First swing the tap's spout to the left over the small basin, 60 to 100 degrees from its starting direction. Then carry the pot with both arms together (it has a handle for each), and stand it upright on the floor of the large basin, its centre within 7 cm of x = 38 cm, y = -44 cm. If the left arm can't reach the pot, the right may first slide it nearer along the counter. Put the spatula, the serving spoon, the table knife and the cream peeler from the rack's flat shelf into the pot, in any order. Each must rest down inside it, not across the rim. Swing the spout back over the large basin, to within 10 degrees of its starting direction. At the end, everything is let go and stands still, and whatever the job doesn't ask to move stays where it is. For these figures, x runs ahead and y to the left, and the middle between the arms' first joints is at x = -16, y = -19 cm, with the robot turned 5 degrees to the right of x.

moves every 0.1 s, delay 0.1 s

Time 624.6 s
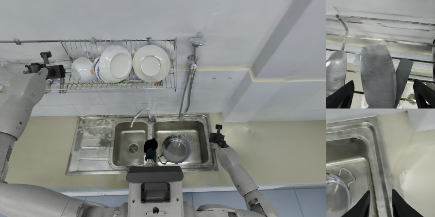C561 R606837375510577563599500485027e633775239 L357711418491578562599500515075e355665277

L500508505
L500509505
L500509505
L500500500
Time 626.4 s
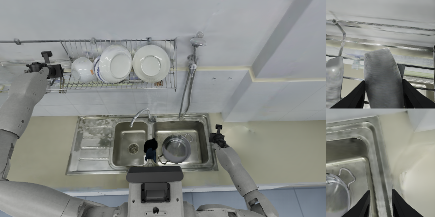C561 R606837375510577563599500485027e633775239 L358712420491578562599499516046e357665278

L518460503503501500490
L514447502506502500490
L508440501507503500490
L503459500505501500490
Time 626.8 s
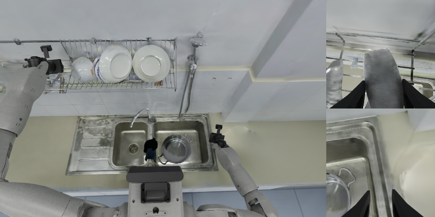C561 R606837375510577563599500485028e633775239 L363697420492576564599499513046e358661277

L500481501
L501494502
hold
L501499501
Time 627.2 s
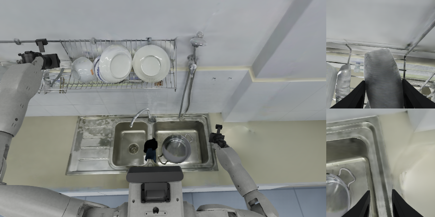C561 R606837375510577563599500485027e633775239 L363691420491574566599499514046e358659276

L502498501
L501498501
L501499501
L504497486502505502490
L507496472503510504490
L508495463504512502490
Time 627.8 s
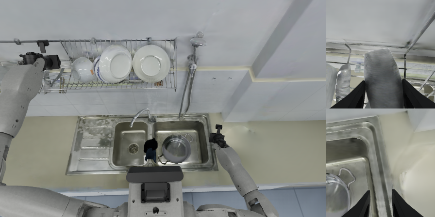C561 R606837375510577563599500485027e633775239 L366692416494574567600503506046e356661272

L503491463505510502490
L504493462505510503490e482509459
L508494463504511503490e486507460
L511493460505513505490e485511459
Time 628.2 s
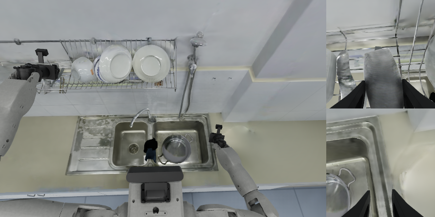C561 R606837375510577563599500485027e633775239 L366692404499571570600506496045e349666260

L516487456507515505490e482522455
L515489453508516505490e480531454
L516498449507516504490e478544454
L520504446507516502490e477558455
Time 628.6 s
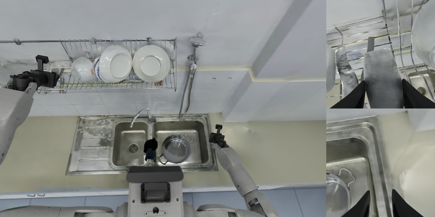C561 R606837375510577563599500485027e633775239 L369690393504568573598512483045e345670249

L524505443508517501490e478567455
L529509440509517499490e481557447
L534514435510518498490e488532434
L540518431510520496490e495512424
